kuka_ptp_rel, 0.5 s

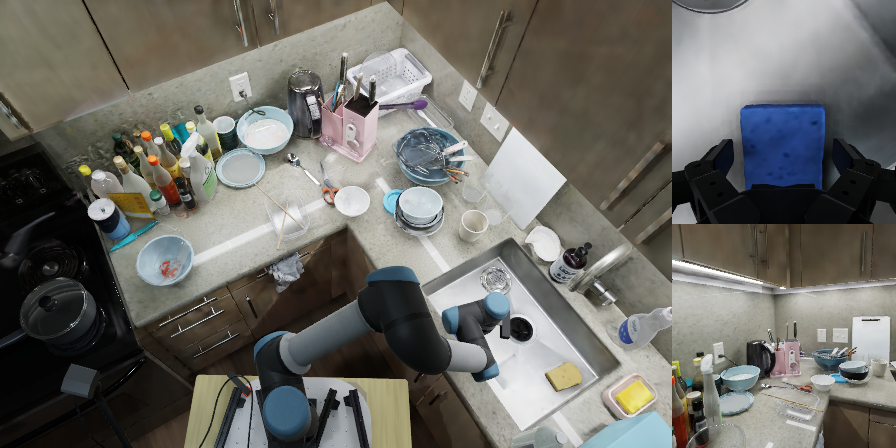R joints -255 -42 94 -143 -90 26, 300 -600 -125, 0 -1 -100, -98 18 0, 85. Camera -182 -126 1450, 51 0 -86, 0 -100 0

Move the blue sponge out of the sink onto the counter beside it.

PTP_REL {A1 -0.18, A2 0.23, A3 0.00, A4 -0.20, A5 0.37, A6 -0.72}
GRIP(52.0)
